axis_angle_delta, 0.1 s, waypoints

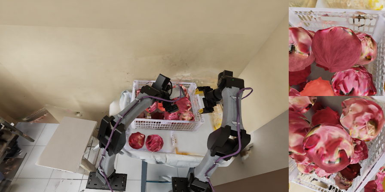R 389 -264 254, 29 32 -90, -92 -16 -36, 92. L 394 -123 251, 30 -70 -64, -95 -23 -19, 93. Camera -93 40 885, 62 2 -78, 5 -100 2

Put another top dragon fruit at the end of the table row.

right position: 2.3 0.2 -3.2; rotation: 0.04 -0.97 0.23 1.4; gripper: 9.3
left position: 1.2 -0.8 -4.2; rotation: 0.69 0.72 -0.12 1.2; gripper: 9.3
